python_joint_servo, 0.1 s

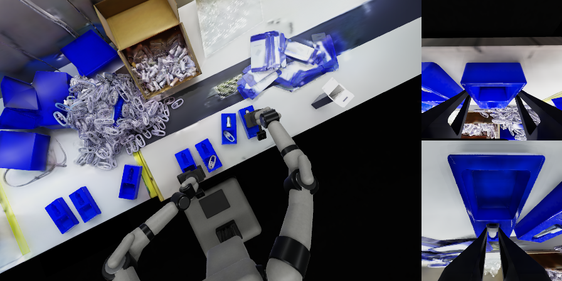R joints -46 43 -49 -51 -107 -48 0, 497 -396 44, 27 -1 -96, 10 99 1, 20. L joints -52 28 -90 -99 -70 -3 -59, 382 3 26, 37 0 -93, 0 100 0, 79. Camera 380 -109 1079, 10 -5 -99, -44 -90 0
right.servo_j([-0.798, 0.743, -0.860, -0.889, -1.867, -0.840, 0.002])
right.gripper.move(0.020)
left.servo_j([-0.902, 0.492, -1.575, -1.732, -1.223, -0.044, -1.030])
left.gripper.move(0.079)

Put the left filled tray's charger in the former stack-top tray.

right.servo_j([-0.803, 0.751, -0.865, -0.897, -1.853, -0.842, -0.011])
right.gripper.move(0.016)
left.gripper.move(0.075)
